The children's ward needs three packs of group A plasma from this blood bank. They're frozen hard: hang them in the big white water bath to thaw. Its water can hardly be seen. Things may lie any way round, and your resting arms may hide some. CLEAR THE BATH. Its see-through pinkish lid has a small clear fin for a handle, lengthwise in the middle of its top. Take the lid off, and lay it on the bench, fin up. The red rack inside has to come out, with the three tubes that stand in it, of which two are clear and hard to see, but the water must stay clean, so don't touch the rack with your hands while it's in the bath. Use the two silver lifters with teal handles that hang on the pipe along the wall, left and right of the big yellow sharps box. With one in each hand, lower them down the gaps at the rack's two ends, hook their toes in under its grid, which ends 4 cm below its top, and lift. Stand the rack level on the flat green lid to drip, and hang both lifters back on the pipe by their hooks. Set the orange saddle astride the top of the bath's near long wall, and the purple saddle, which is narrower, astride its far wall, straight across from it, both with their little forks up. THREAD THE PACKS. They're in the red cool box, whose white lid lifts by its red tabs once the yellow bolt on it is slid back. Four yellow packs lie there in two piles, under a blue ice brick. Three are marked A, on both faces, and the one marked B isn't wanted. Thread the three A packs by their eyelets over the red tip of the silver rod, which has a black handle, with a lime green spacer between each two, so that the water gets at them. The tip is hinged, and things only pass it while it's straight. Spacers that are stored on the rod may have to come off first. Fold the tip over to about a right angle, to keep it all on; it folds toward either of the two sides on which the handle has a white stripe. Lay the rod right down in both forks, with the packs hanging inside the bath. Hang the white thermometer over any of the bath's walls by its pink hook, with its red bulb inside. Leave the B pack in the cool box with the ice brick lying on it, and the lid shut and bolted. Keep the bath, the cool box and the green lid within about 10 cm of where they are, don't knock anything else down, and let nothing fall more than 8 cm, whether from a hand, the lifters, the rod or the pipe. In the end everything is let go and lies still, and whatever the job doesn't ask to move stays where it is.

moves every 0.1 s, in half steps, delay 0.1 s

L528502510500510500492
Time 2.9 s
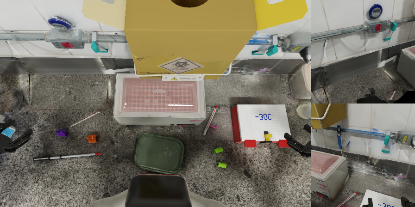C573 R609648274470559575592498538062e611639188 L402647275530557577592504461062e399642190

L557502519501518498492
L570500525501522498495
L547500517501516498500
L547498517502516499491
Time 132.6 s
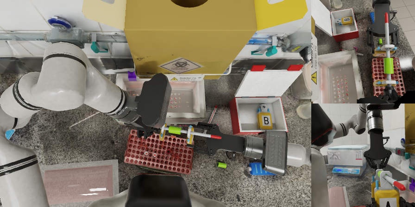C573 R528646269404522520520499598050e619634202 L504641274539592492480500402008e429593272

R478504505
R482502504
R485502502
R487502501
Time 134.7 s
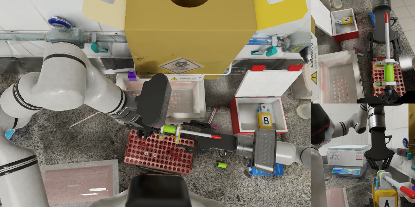C573 R525646270404522519520498598059e618636203 L504641274539592492480500402008e429593272

R542502490
R559506487
R541504492
R540510490
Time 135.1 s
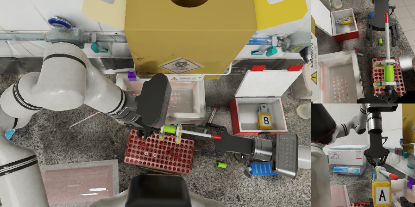C573 R535646268404522520520499598059e619633199 L504641274539592492480500402008e429593272

R559516487499500498500
R542512490
R531526485498500493494
R540544482499500489494
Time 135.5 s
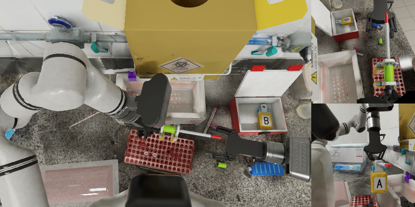C573 R543649265405523519519499598058e619632197 L504641274539592492480500402008e429593272

R542548482497500489500e495504488
R538548481497500489492e494506490
R539552479499500489492
R541556478497500489495
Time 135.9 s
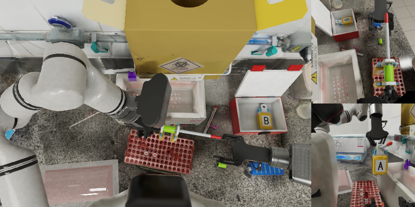C573 R552659262407531518519498598050e618632195 L504641274539592492480500402008e429593272

R539558477495500488491
R539558479495500488492
R539556477495500488495
R539556477497502487492
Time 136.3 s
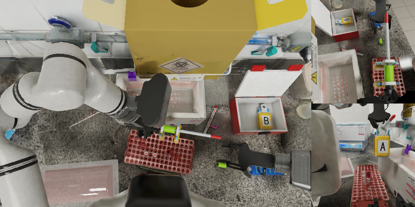C573 R560671257410540517518499598040e618632194 L504641274539592492480500402008e429593272

R539556477497502487492
R539556477495500488495
R539556479495500488500
R539556479497500489500
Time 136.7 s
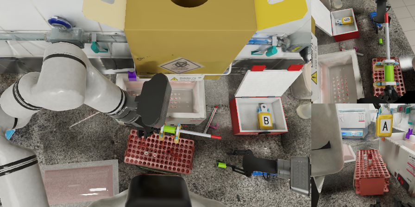C573 R568683253414549517519499598033e617632193 L504641274539592492480500402008e429593272

R534552480497500489500
R520532487498500493500
R517526492499500496500e495512503
R519528491497500495500
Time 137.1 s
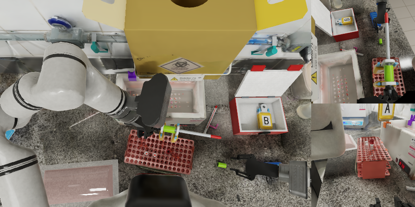C573 R575692249418555516518500598033e617633193 L504641274539592492480500402008e429593272

R517524492497500495500
R514520493499500496500
R512516493
R508514494499500498500
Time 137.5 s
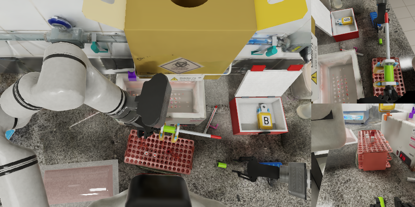C573 R578696248420558515518500598033e617634193 L504641274539592492480500402008e429593272

R505512495
R507510498501500496500
R507508498
R505508497
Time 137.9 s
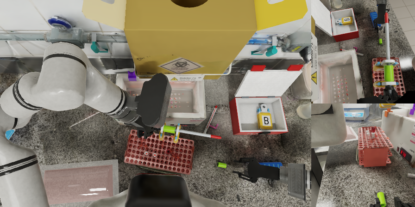C573 R580698247421559515518500598033e617634194 L504641274539592492480500402008e429593272

R507510498499500498500
R505508497
R502504501
hold
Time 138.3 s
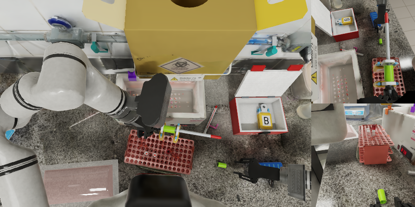C573 R581700246421560514518500598033e617634194 L504641274539592492480500402008e429593272

hold
hold
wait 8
R474510505500496500500
R446522510500492500500
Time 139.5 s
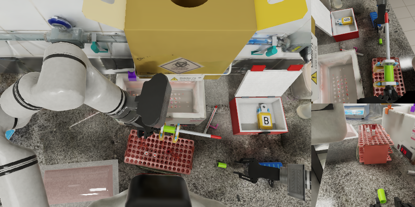C573 R580701247421560514517500598033e616635194 L504641274539592492480500402008e429593272

R454518509502492501500
R471518507
R474522505
R481524501
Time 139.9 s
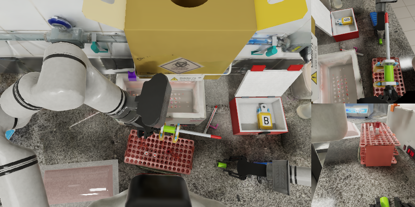C573 R572705248421560511514500599033e615638194 L504641274539592492480500402008e429593272

R494522500
R500518500
R499512502
R500506500500500500467
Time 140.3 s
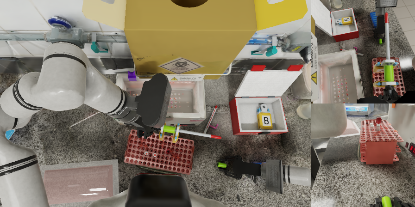C573 R570709248421560511514500599033e613641195 L504641274539592492480500402008e429593272

R500502500500500500467
R500500500500500500481
R500500500500500500484
R500500500500500500484
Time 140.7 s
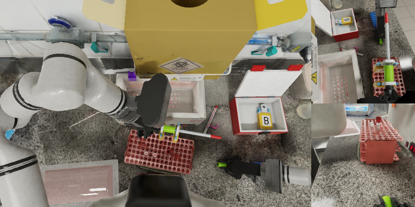C573 R570709248421560511514500599017e613640195 L504641274539592492480500402008e429593272

R500500500500500500484
R504464499
R508428500
R500408506499500496490
R486402513498500491490
R481400518499500489490
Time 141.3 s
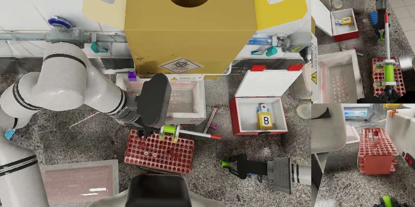C573 R569694250422561511514501599017e616634193 L504641274539592492480500402008e429593272

R481400518499502487490e518450496
R480400520501502488490e519450505
R477400517499500489490
R479400517499500489490
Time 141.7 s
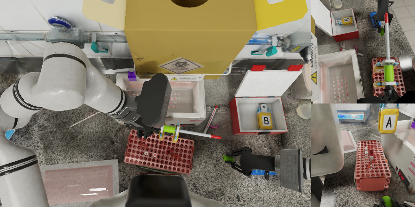C573 R564673254427567512517501599017e620623193 L504641274539592492480500402008e429593272

R476398519501500488490
R476400519499500487490
R476400519499498487490
R474398520499498487490
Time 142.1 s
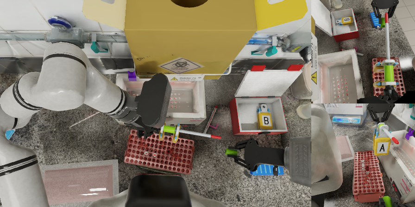C573 R559651259432572512519501598017e624607199 L504641274539592492480500402008e429593272

R474400520499500487490
R476400519499500487490e485412548
R476400519499500487490e476408545
R483440510502498492490
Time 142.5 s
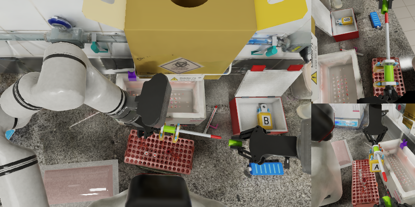C573 R554630264437577512521501598017e623589208 L504641274539592492480500402008e429593272

R494484500
hold
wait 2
R490504499
R479506503
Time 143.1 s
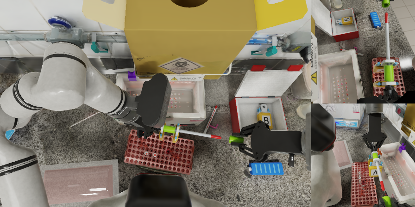C573 R552625265439578513520500598017e621583211 L504641274539592492480500402008e429593272

R470508504
R467508506
R457510507
R448514509
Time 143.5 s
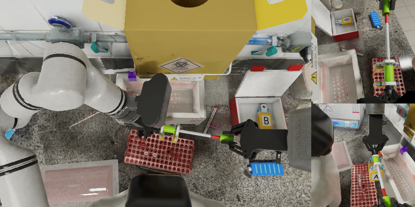C573 R546627266439578513520500598017e619580212 L504641274539592492480500402008e429593272

R439516511
R439514511
R448512509
R472508505
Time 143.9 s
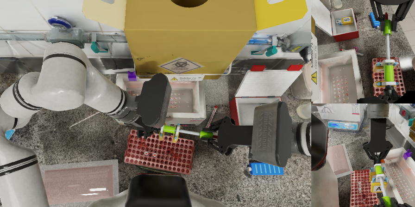C573 R534630268439578512520500598017e614571214 L504641274539592492480500402008e429593272

R476506504
R472508505
R474506505e428434489
R481506503e445454498
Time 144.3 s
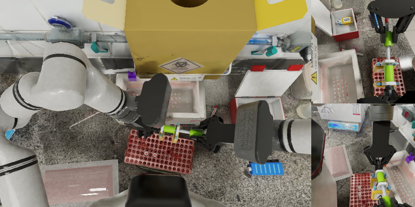C573 R528631269439578512519499598017e605561213 L504641274539592492480500402008e429593272

R482506504
R487506503
R489504501
R489504501
